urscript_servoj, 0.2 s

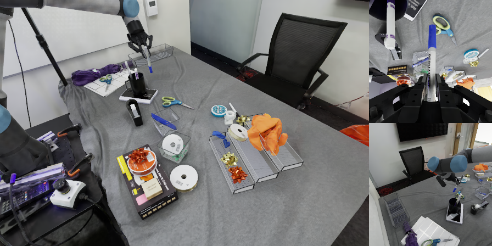R joints -164 -56 74 -87 -133 -51, 624 140 250, -8 -73 -68, 97 -20 11, 12. Camera 270 -725 624, 39 62 -68, 82 -58 -6
servoj([-2.8672, -0.9708, 1.2931, -1.5163, -2.3191, -0.8979])
rq_move(218)

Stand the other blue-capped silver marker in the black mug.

servoj([-2.6957, -0.8507, 1.1470, -1.1645, -2.4869, -0.7985])
rq_move(254)
